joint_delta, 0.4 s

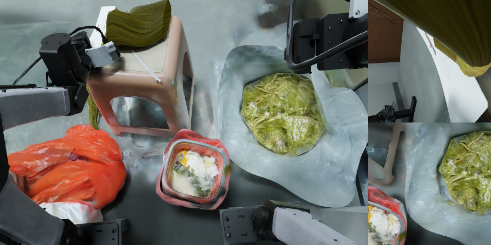R joints -14 78 100 -84 -7 -13, 277 -275 711, 47 1 -88, 0 -100 0, 94. L joints -6 114 54 39 -9 81, 524 201 492, 93 5 -37, -36 -12 -93, 43. Camera 75 -41 1011, 33 -3 -95, -9 -100 -1

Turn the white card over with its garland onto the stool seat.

L502498500498504501457
